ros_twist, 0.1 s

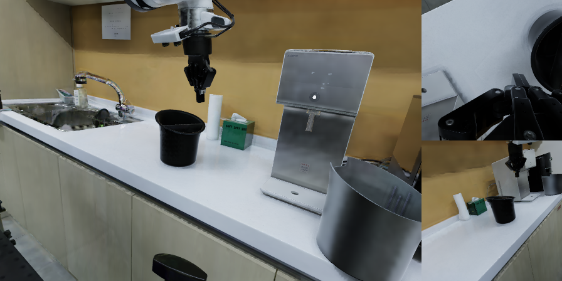R 565 -96 242, 17 -7 -98, 37 93 0, 2. Camera 45 -467 310, 82 50 -28, 55 -83 11

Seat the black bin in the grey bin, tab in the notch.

twist: {linear: {x: 0.083, y: 0.153, z: -0.062}, angular: {x: -0.01, y: 0.05, z: -0.06}}
gripper: {position: 0.043}
